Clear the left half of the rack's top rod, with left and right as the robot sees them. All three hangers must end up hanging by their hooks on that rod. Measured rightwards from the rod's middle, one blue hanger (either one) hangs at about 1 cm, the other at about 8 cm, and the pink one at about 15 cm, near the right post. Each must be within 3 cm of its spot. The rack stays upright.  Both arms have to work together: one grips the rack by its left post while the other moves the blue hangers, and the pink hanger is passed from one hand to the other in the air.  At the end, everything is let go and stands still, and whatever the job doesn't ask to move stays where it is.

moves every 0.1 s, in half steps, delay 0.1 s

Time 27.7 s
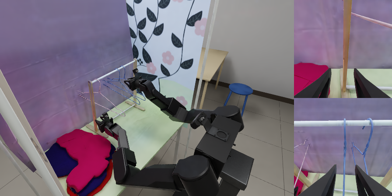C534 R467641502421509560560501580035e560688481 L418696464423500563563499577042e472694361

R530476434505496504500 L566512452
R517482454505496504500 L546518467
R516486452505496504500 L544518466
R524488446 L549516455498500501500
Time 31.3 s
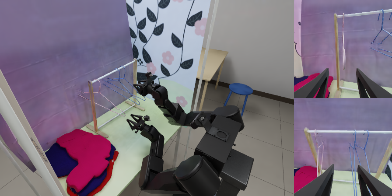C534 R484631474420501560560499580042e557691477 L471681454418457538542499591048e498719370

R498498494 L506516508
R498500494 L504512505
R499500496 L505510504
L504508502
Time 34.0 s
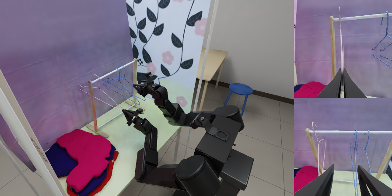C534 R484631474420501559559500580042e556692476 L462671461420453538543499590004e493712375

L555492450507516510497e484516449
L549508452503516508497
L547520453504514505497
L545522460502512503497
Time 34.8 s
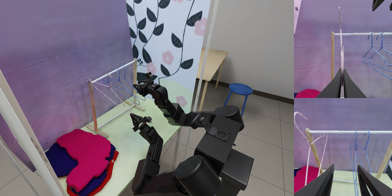C534 R484631474420501559559500580042e556692476 L476670447431443546556498583004e490717362

L515512483500504500497
L517510482
L515514481498504501497
L517512482
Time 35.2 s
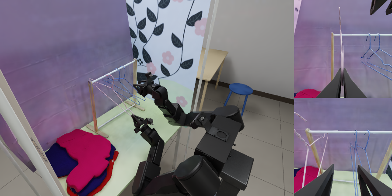C534 R484631474420501559559500580042e556692476 L478670446433443546558498582004e491718360

L514514482500506500497
L516512485
L509514488
L507512492
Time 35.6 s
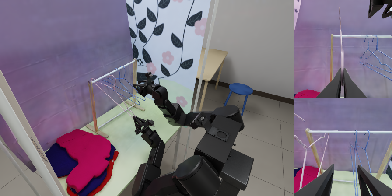C534 R484631474420501559559500580042e556692476 L480670444434441548559499580004e491718358

L504510492
L504512492
L504512492
L505512494
L504508495
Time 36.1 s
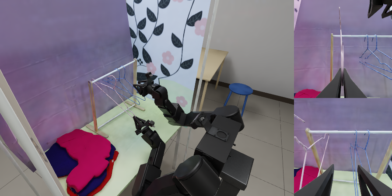C534 R484631474420501559559500580042e556692476 L480671444434442548560499580004e491719357

L503502498
hold
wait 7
R485500487502500499500
R470500475503502498500
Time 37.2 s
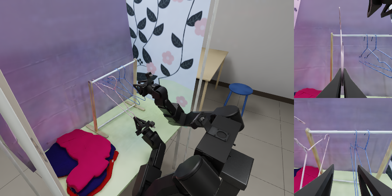C534 R484631474420501560560500580042e555692476 L481672443434442548560499580004e491719357

R449502456506502495500
R434504450508502494500
R431500450509502495500
R454498470505502496500
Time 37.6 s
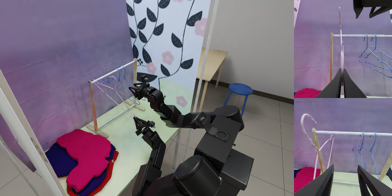C534 R475631465421498561561495579042e549691470 L481672443434442548560499580004e491719357

R449502473504502495500
R439498474508506497500
R426500459508504494500
R449502473506502495500
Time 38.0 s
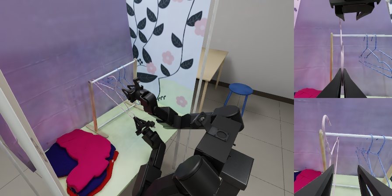C534 R467631460422497563563492577042e543689465 L481672443434442548560499580004e491719357

R460500503505502496496
R460500520e493466513
R457502523e492460516
R465496520506506495500
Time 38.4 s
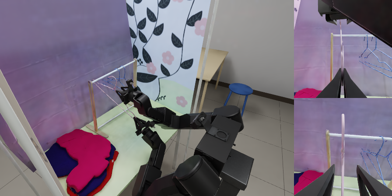C534 R458631458421496562562492578039e539685462 L481672443434442548560499580004e491719357

R475504524504506495500
R479506521
R482500519e501472517
R483498521e501466522
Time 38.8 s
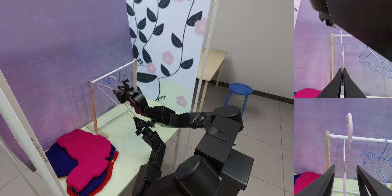C534 R454632460422497562562490578039e538682463 L481672443434442548560499580004e491719357

R487492523506504498500
R486500528503504498500
R485504527
R491502525500506497500
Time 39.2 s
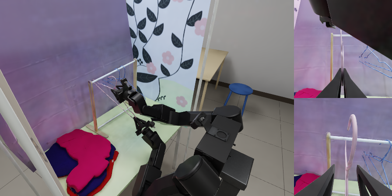C534 R451632461422496562562490578039e538679465 L481672443434442548560499580004e491719357

R496498521500506497462e503476518
R498494514502504499462e503476518
R498492514506504498478
R499500516
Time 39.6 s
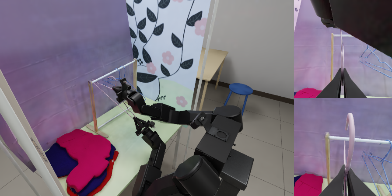C534 R451631462422496562563491577004e538677465 L481672443434442548560498580004e491719357

R499500516
R499500516
R500500513
R500498510
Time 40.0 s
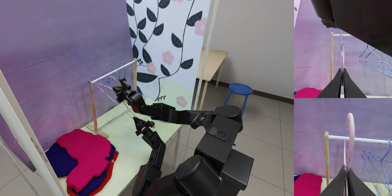C534 R451632463422497563563490577004e538677466 L481672443434443548560499580004e491719357

R500498510
R500496507
R501496504
R501496504
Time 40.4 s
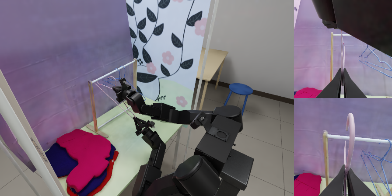C534 R451632463423497564563489577004e538676466 L481672443434443548560499580004e491719357

R502496503
R501496502
R501494502
R501494502
R501494502
R501494502
R501494502
R500496500
R500496500 L500500500500500500540
R500494500 L500500500500500500540
R502498496 L500500500500500500532
R499504488 L500500500500500500511
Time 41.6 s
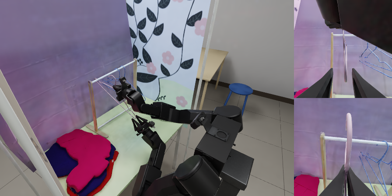C534 R451631465424496565565488576004e539675467 L481672443434442548560499580038e491719357

R499504488
R499504488
R500502490
R500504493
R500504493 L511512491
R500502493 L524522482
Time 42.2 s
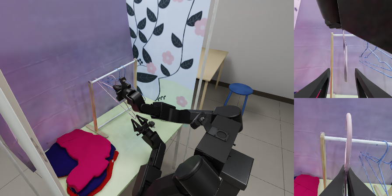C534 R451631465424496565565488576004e539675467 L481672443434442548560499580044e491720356

R500500493 L528538464496502498500
R500498493 L525542448495504496500
R501498494e502484509 L517534447496504495500
Re504482512 L496520445497506492500
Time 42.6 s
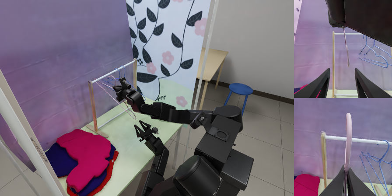C534 R451632464423497564564489576004e539676467 L486679435435443550561500579044e493723348

R500494500 L478508439495508491500
R505488514 L464506430493508490500
R505494514 L479502456495506494500
R516500505 L479498456498506494500
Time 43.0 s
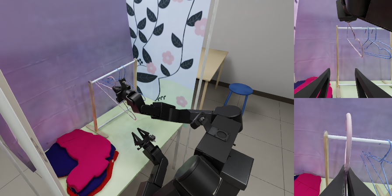C534 R450632463423497564564488576004e539674467 L482682424435450557565501576044e489721334

R528500494498498501497 L473502448497508490500
R534498489e517494522 L462504428494504492500
R549504485498496504497e522498526 L471500446495504494500
R563506480498496504497 L483496465
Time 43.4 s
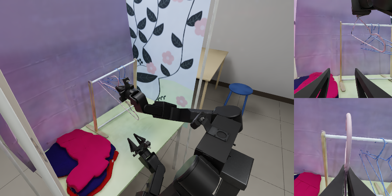C534 R456632463423498564563490577004e541674470 L477684415435456562569501573044e486717320

R572502475496494505497 L485498474499502496500
R546510478497494502497 L488500481
R545514483 L491498489
R558516483496496501497 L498498497
